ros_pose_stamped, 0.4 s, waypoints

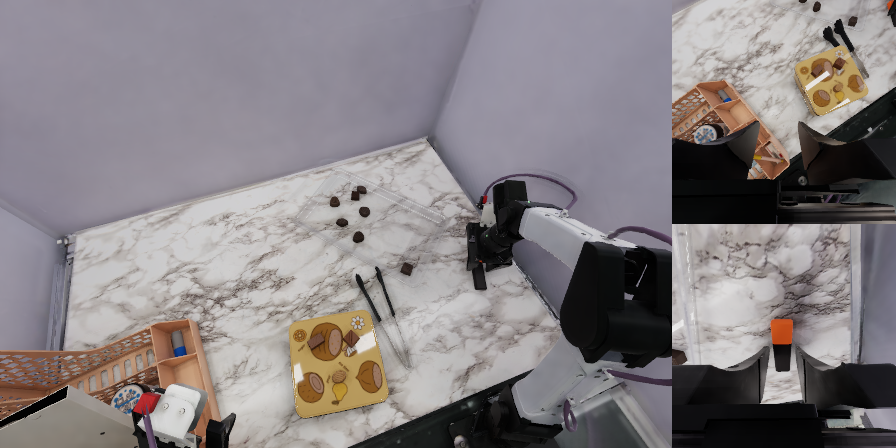R 315 -463 20, 19 -9 -98, -41 -91 0, 41. L 194 172 208, 68 -45 -57, -55 -83 0, 64. Camera 125 -10 756, 50 -17 -85, -34 -94 -1
right_pose: {position: {x: 0.3148, y: -0.4632, z: 0.0197}, orientation: {x: 0.972, y: -0.210, z: 0.100, w: 0.022}}
right_gripper: {position: 0.0408}
left_pose: {position: {x: 0.1936, y: 0.1718, z: 0.2075}, orientation: {x: 0.848, y: -0.258, z: 0.444, w: 0.132}}
left_gripper: {position: 0.0638}

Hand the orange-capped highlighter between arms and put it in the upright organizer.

right_pose: {position: {x: 0.3137, y: -0.4629, z: 0.0189}, orientation: {x: 0.972, y: -0.210, z: 0.099, w: 0.022}}
right_gripper: {position: 0.0348}
left_pose: {position: {x: 0.1935, y: 0.1717, z: 0.2077}, orientation: {x: 0.848, y: -0.258, z: 0.444, w: 0.132}}
left_gripper: {position: 0.0653}
